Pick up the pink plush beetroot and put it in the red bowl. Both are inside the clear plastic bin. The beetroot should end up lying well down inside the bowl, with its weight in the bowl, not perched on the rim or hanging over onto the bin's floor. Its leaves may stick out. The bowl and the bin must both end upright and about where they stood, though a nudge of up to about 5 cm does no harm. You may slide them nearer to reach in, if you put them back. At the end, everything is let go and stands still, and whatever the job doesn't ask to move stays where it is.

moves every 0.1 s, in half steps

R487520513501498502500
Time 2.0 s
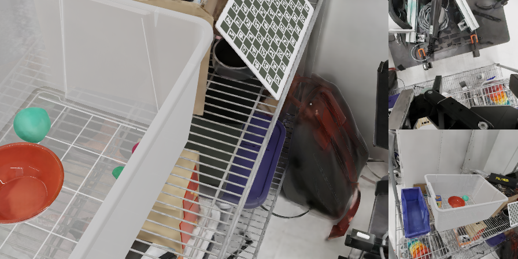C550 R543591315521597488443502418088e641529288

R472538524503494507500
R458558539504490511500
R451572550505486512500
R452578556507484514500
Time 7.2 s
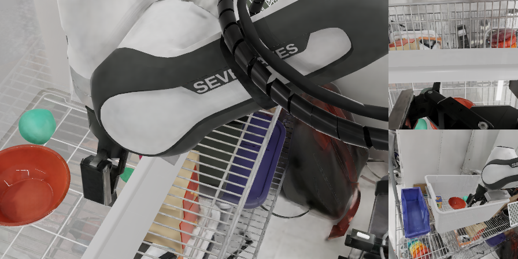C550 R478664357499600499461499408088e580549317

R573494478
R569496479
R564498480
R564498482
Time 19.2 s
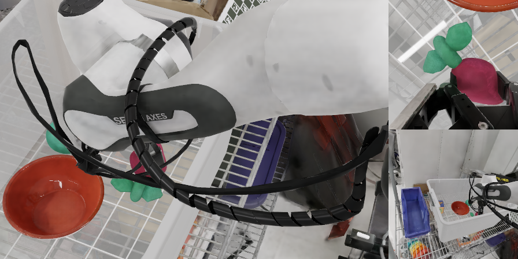C550 R479706398517599502452507587053e557595328

R492468490502478500490
R492468490502480500490
R495468488502480500490
R495468486502482500490
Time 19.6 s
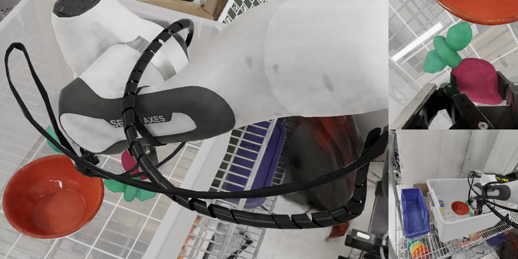C550 R476704397514599504446504584053e557594327

R497468487502482500490
R499470485502482499490
R503472486502484499490
R509474488503486497490
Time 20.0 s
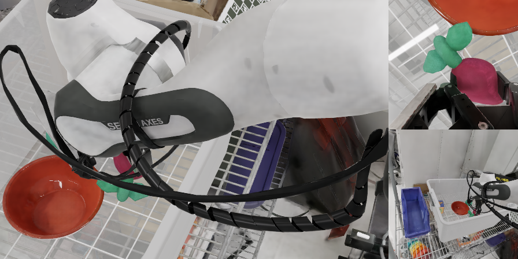C550 R473703397512599506443502582053e557594327

R515476489501488496490
R519478490501490496490
R521478491501492496490
R521478489499492496490
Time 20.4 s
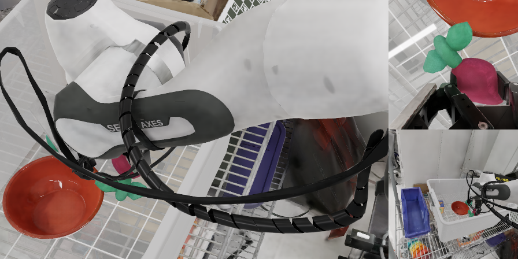C550 R472703397511599507441501581053e557593326

R522480487499494494490
R521488489497496495490
R523500491
R520508494
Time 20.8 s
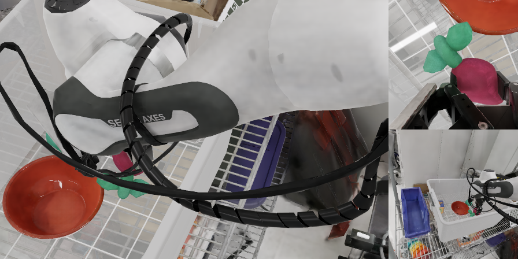C550 R473699395512599507439501579052e557589325

R515512499
R506508501
R497504503
R495500505
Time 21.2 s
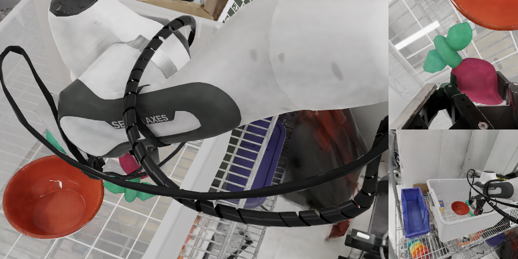C550 R476700395513599506439503579052e557588325

R493500504
R493500504
R493500504
R493500504
R495500503
R497502503
R500504502
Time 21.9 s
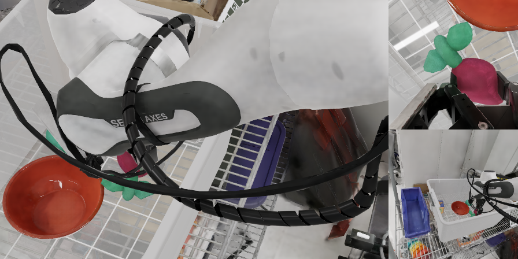C550 R475700395513599507439503579052e557588325

R500504502
R500506502
R498504500
hold
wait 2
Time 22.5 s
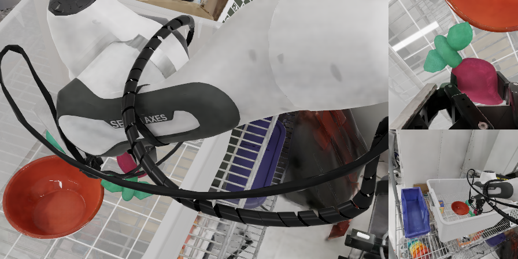C550 R475700395513599506439503579052e557589325

hold
hold
hold
R479492493503494503490
R457484484505486505490
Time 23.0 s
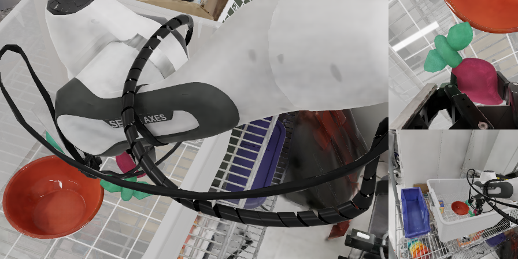C550 R474700395512599507438503579052e557589325

R432478476506474510490
R415474470507464512490
R427482477508468510490
R425490480509464514490
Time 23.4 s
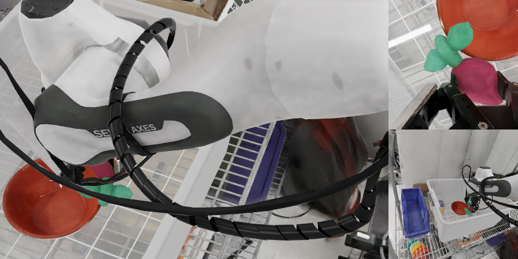C550 R463695390507599509428498570052e556590323

R420496483510460517490
R412508481511456521490
R409518476513456524490
R432520482510466519490
